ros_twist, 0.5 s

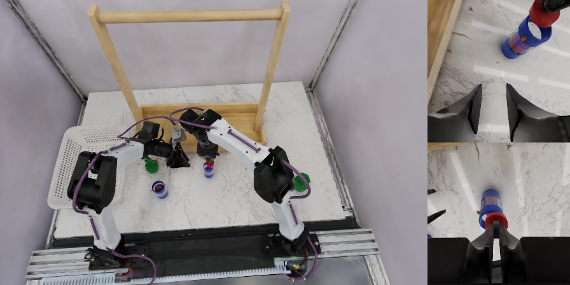R 317 -35 121, 24 -10 -97, -19 -98 6, 7. L 340 59 56, -2 -89 -46, -93 -15 33, 30. Camera -105 -36 965, 50 -2 -87, -6 -100 -1

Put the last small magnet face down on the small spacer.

right_twist: {linear: {x: 0.000, y: 0.001, z: 0.000}, angular: {x: 0.01, y: -0.01, z: 0.01}}
right_gripper: {position: 0.000}
left_twist: {linear: {x: 0.000, y: 0.000, z: 0.000}, angular: {x: 0.00, y: 0.00, z: 0.00}}
left_gripper: {position: 0.031}
